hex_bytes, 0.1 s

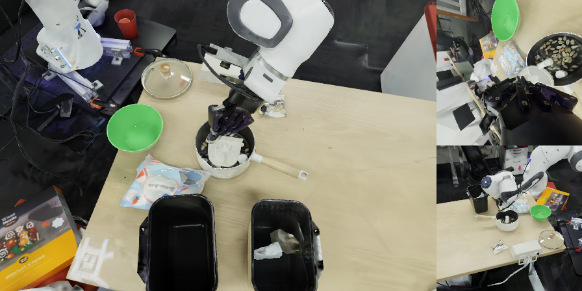R -12 583 317, -56 75 -35, 71 65 27, 8. Camera 765, 0 89 45, 100 0 0

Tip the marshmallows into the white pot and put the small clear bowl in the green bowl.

8648477F688174B889FFF
